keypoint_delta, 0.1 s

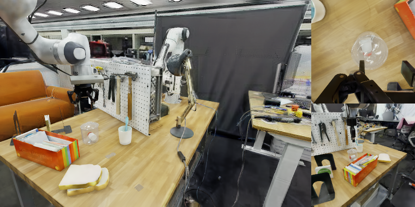R -345 279 732, 0 100 -1, -84 0 -54, 60. Camera 481, 1 31 95, 100 -4 0

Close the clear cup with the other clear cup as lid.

R500500500497501498505501502
